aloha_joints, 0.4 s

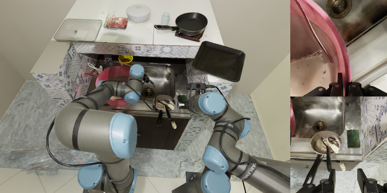R joints -29 -47 -130 -75 66 53, 347 -161 305, 52 3 -86, 6 -100 0, 40. L joints -94 -99 -117 -44 97 32, 516 140 115, 18 9 -98, -57 -81 -18, 8. Camera -106 32 1018, 57 3 -82, 7 -100 1
[-1.642, -1.728, -2.049, -0.771, 1.693, 0.555, 0.09, -0.512, -0.826, -2.268, -1.302, 1.153, 0.919, 0.46]

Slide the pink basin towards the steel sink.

[-1.668, -1.776, -1.982, -0.804, 1.707, 0.439, 0.00, -0.485, -0.853, -2.287, -1.265, 1.140, 0.935, 0.46]
